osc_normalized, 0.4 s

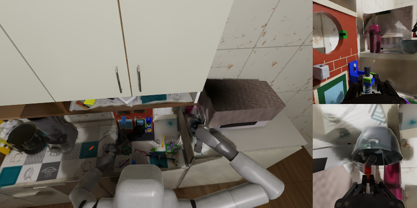R 471 -350 337, 62 -26 -74, 29 95 -9, 6. L 534 32 220, 53 -80 27, -84 -55 2, 25. Camera -78 -32 1231, 63 -2 -77, -1 -100 2

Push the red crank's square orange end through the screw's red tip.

[-0.068, 0.069, 0.021, 0.007, -0.001, -0.001, 1.00, -0.060, 0.049, -0.036, -0.039, 0.127, -0.029, -0.81]
